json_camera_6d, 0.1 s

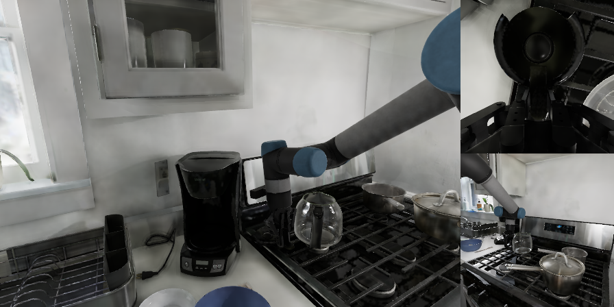R 164 263 770, 12 99 11, 76 -17 63, 22. Camera 497, -4 -98 -21
{"arm": {"position": [0.164, 0.263, 0.770], "rotation": [-0.639, -0.005, 0.769, 0.759, -0.165, 0.630], "gripper": 0.022}}

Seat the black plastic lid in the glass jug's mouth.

{"arm": {"position": [0.161, 0.235, 0.766], "rotation": [-0.640, -0.013, 0.768, 0.759, -0.166, 0.630], "gripper": 0.000}}
